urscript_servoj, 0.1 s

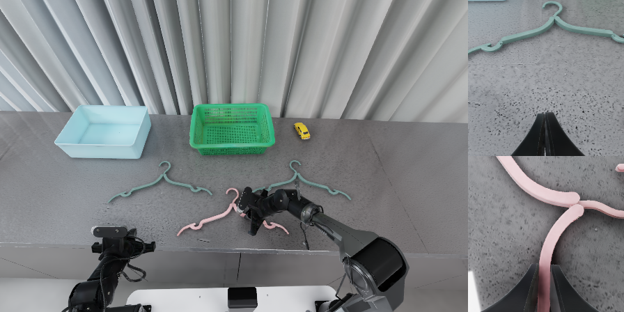R joints 30 98 -60 29 39 -60, 298 -55 16, 18 43 -88, 94 -34 3, 9. L joints 2 32 -22 -6 31 7, 206 300 108, 81 1 -58, 1 -100 0, 0. Camera -47 16 788, 63 -3 -78, -2 -100 2
servoj([0.5154, 1.7154, -1.0456, 0.5075, 0.6779, -1.0511]) # right
rq_move(231) # right
servoj([0.0368, 0.5665, -0.3841, -0.1076, 0.5417, 0.1260]) # left
rq_move(255) # left

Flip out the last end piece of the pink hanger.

servoj([0.5184, 1.7157, -1.0514, 0.4980, 0.6960, -1.0472]) # right
rq_move(255) # right
servoj([0.0284, 0.5669, -0.3856, -0.0863, 0.5370, 0.1076]) # left
